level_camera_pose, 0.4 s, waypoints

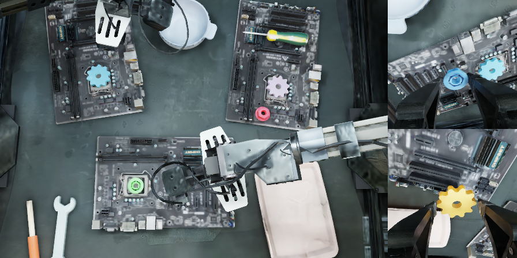R 86 789 60, 5 100 0, -29 1 96, 54. L -145 776 359, -6 100 -4, -15 -4 -99, 32. Camera 865, 3 98 19, 100 -3 0
R522697265505600500471501596054 L464694340494600496485496401032

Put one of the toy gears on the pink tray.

R549697247500600501456500590013 L496694350499600499537499407000
